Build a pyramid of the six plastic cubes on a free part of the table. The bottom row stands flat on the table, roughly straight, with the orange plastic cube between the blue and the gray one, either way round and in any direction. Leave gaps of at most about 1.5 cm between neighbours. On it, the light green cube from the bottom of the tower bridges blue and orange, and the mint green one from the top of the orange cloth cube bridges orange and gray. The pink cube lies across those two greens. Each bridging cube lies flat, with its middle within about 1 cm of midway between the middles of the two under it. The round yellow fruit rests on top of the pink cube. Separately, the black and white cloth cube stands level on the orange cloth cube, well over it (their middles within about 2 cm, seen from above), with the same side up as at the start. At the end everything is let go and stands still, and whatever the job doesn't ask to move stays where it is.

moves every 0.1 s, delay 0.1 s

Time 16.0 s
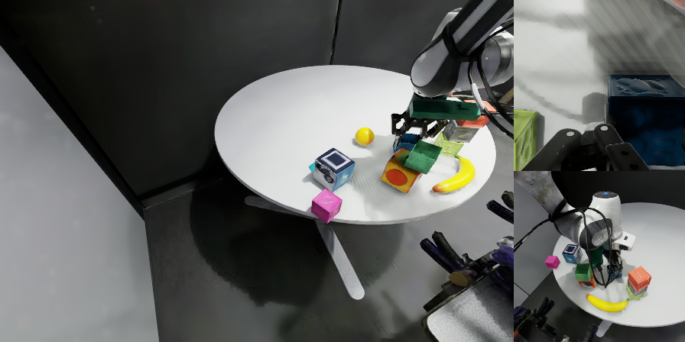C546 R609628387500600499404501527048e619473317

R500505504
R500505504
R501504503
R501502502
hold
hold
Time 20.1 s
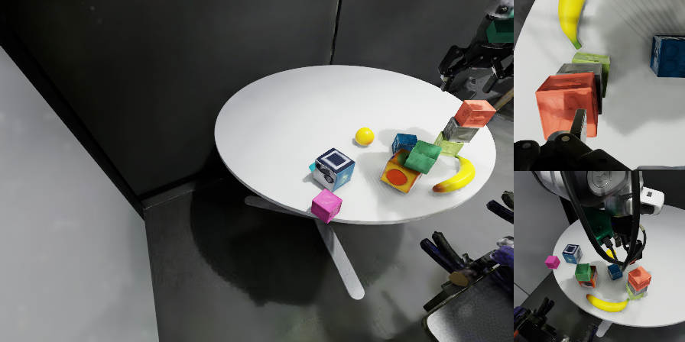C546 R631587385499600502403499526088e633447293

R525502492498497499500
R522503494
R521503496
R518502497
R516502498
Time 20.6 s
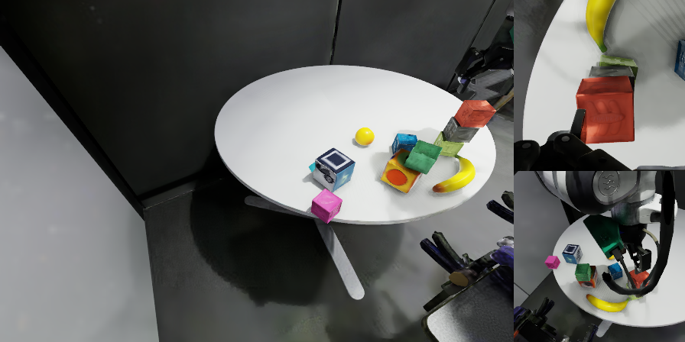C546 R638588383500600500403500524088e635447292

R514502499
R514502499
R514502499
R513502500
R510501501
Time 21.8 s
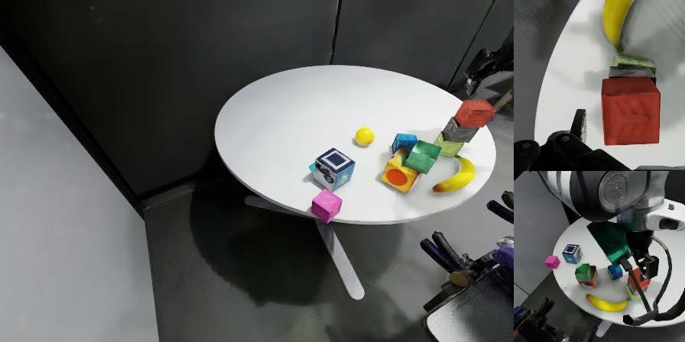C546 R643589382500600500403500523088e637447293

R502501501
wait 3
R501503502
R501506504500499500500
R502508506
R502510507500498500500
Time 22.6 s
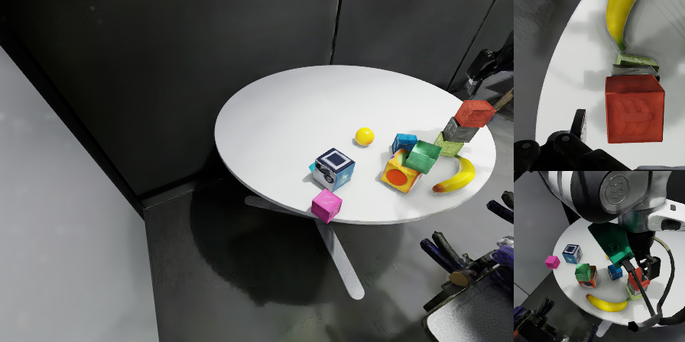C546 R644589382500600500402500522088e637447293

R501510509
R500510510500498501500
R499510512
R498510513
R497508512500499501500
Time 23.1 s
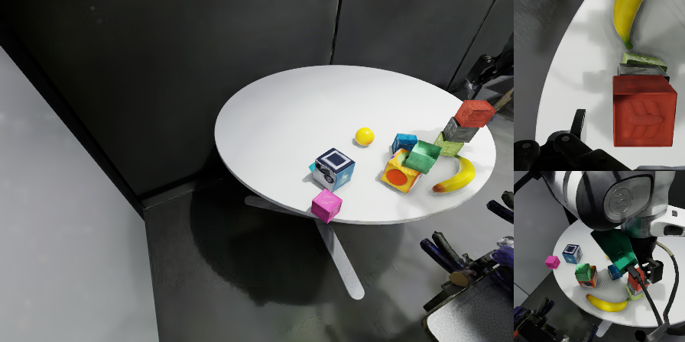C546 R645592383501600500402501519088e637449296

R496509511
R495510510
R495511509
R496512509
R496512509500500502500
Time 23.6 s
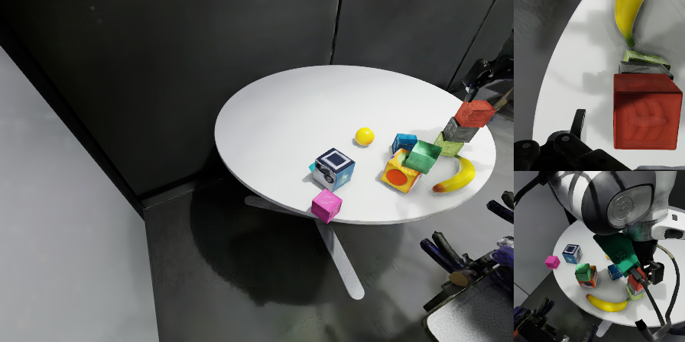C546 R645595384501600500402501518088e636450298

R496512509
R496512509500499502500
R496512509
R496512509
R496513509
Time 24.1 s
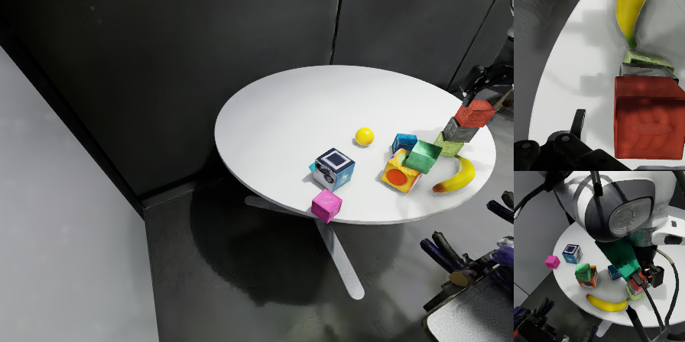C546 R646599384501600500401501517088e636452301

R496513508
R495513508500500501500
R495511508
R495507508
R495505508
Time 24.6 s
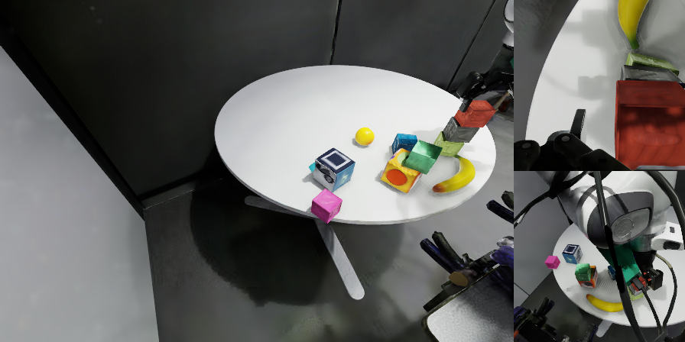C546 R646602384501600500401501516088e636454303

R495503508
R495502508
R495502508
R496502506
R498502504
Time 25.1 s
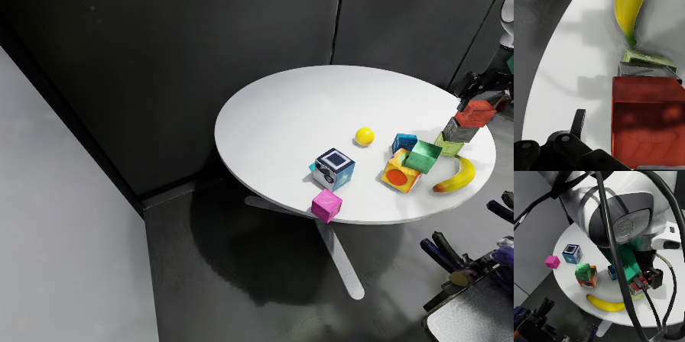C546 R645602386500600501401500516088e636454304

R499502501
hold
hold
R500499499
R500498499
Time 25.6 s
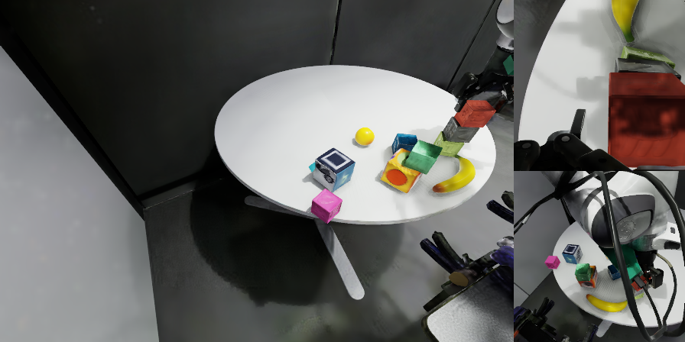C546 R645603387500600501401500517088e636455305

R500498498
R500498498
R500499498
R500498499
hold
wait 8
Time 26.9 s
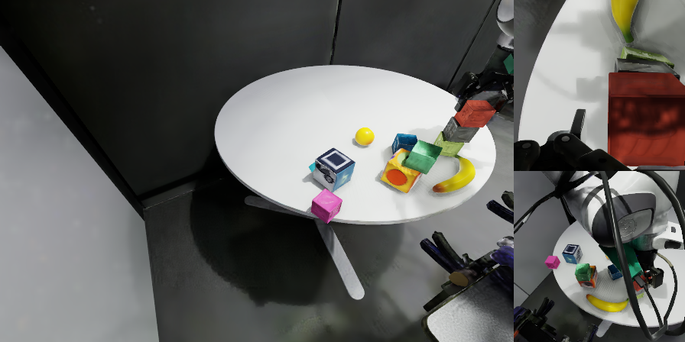C546 R645603387500600500401500517088e636455305

hold
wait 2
R500501498500500500460
R500501498500500500460
R500501499500500500460
R500501499500500500460
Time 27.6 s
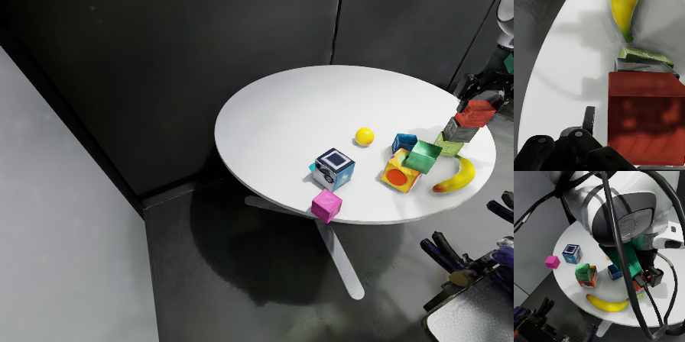C546 R645603387500600500401500517066e636455304

R500501499500500500460
R500501499500500500460
R500501498500500500460
R500502499500500500460
R500502499500500500460
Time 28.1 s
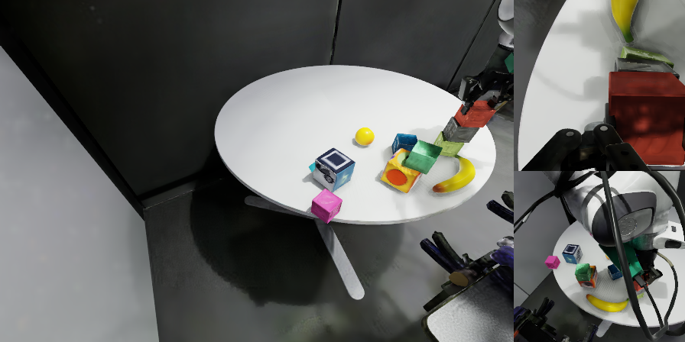C546 R645603386500600500401500517048e636454304

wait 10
R500493500
R500485500
R492475505
R485464510
R473468518500501500490
R464474525500503499490
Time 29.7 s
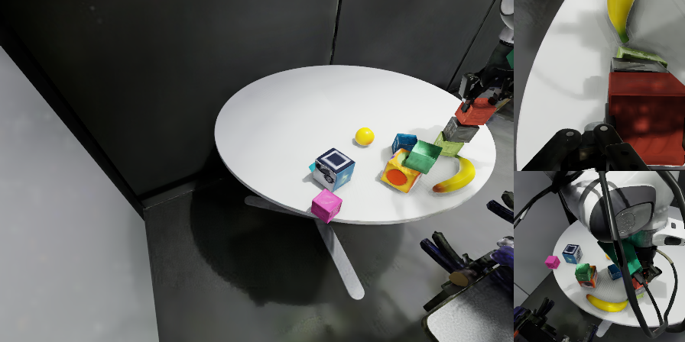C546 R640597388498600501401498517048e635454303

R465484527499504498490
R464496529499505498490
R465505532499505497490
R467511533499506497490
R468519534499506497490
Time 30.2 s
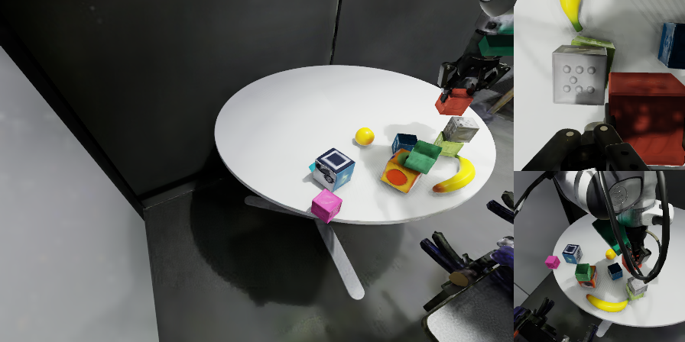C546 R627597394498600501402497521048e630456305

R468525535499506497490
R470526533499506497490
R473532531499505498490
R477535529500504498490
R480535527500503499490
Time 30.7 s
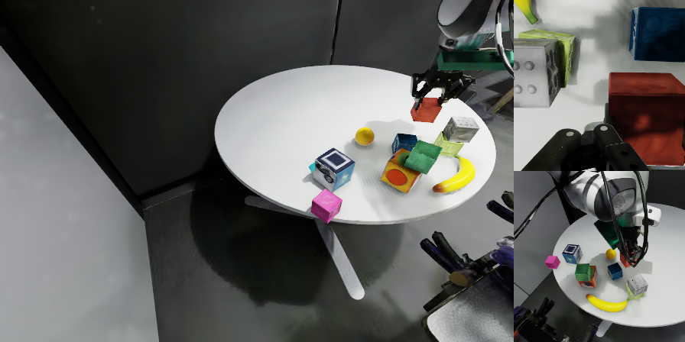C546 R618607400499600499403499525048e626464312

R486526524501503499490
R489523522502503499490
R492519520502503499490
R493517518502502499490
R493515517502502499490
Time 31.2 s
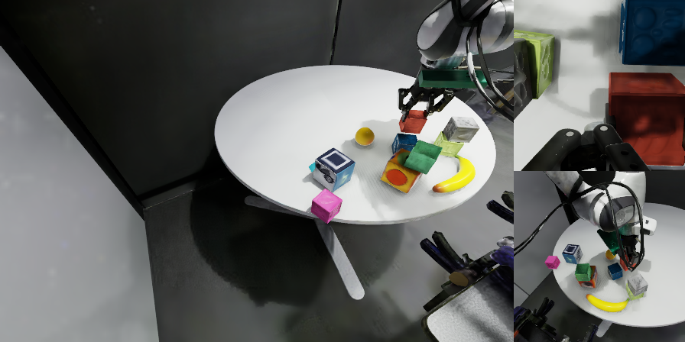C546 R616618402499600498403500525048e623472318

R493513516502502499490
R494510516502502499490
R494509516502502499490
R494508516502502500490
R494508516502502500490
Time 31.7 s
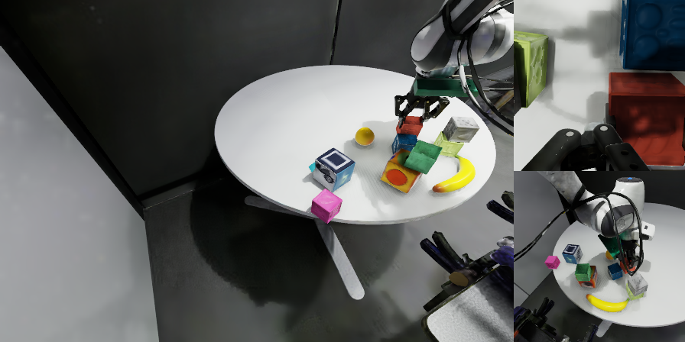C546 R616623402500600498403500525048e622475320

R494506516502502500490
R495503515502502500490
R495501515502502500490
R495499515502502500490
R495498515502502500490
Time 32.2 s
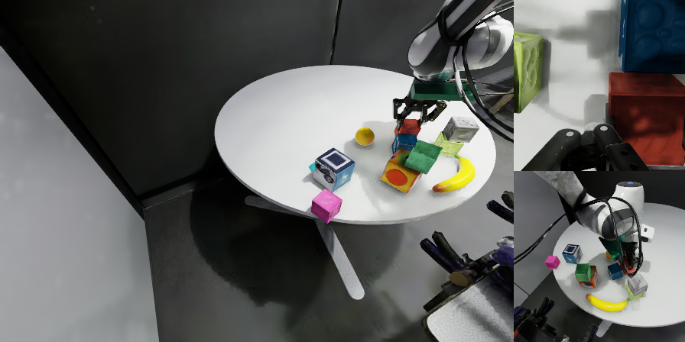C546 R615625402500600498403500525048e622477321

R495498515502502500490
R496499512
R497500507
R499501503
hold
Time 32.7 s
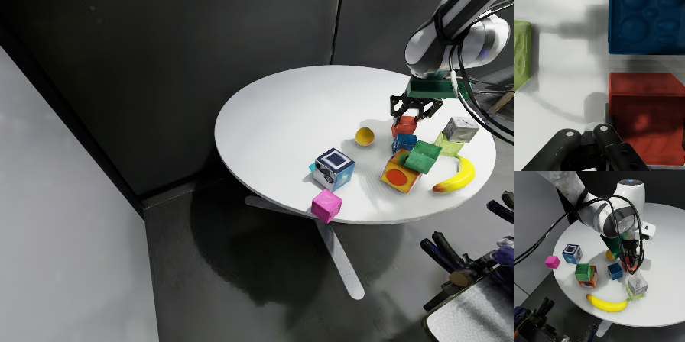C546 R614625406499600500404499527048e621478321

hold
R501499498
R501498498
R501498498
R501498498
R501498498
R501498498
R501498498
R501498498
R501498498
R501498499
R501498499
R500498499
hold
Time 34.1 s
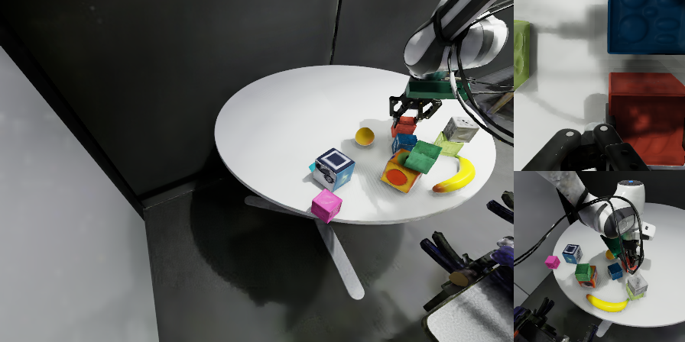C546 R614625406500600500404500527048e621479322

hold
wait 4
R500502497
R500504494
R499505492
R498505492
